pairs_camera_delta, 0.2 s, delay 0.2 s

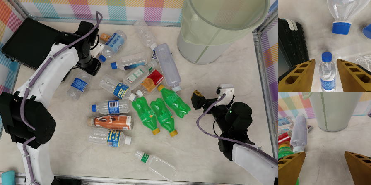R 275 -3 715, -16 -71 68, 99 -9 14, 93. L -220 -112 761, -16 11 98, 87 49 9, 49. Camera 753, 0 -30 -95

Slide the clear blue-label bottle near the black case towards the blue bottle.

R: position x=+0 y=+0 z=+0 rotation rx=+0.1 ry=+0.0 rz=+0.0 | L: position x=-13 y=-70 z=-10 rotation rx=+20.5 ry=-6.4 rz=+2.7 grip=+18
